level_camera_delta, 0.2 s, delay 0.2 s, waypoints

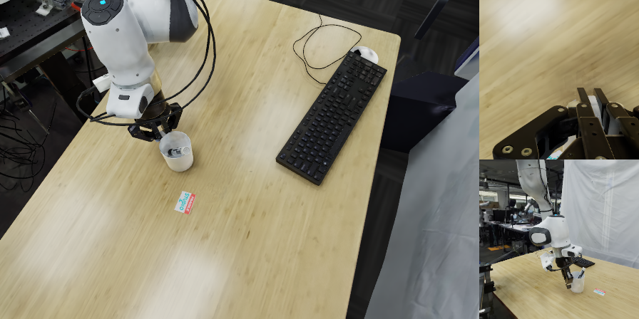R -180 664 384, 10 99 -14, 83 -1 56, 12. Camera 705, 1 90 45, 100 -1 0

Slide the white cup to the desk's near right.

R510502484497552500499
